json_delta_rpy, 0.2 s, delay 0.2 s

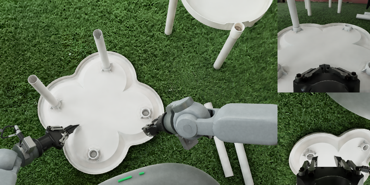R 348 -89 130, 24 30 -92, -37 91 20, 43. L 441 158 22, 35 -78 -53, -92 -40 -1, 0. Camera 119 8 1248, 30 -8 -95, -26 -96 0

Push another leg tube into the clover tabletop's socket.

{"right": {"position": {"x": -15.5, "y": -24.8, "z": -2.6}, "rotation": {"roll": -1.6, "pitch": 4.6, "yaw": -1.7}}}
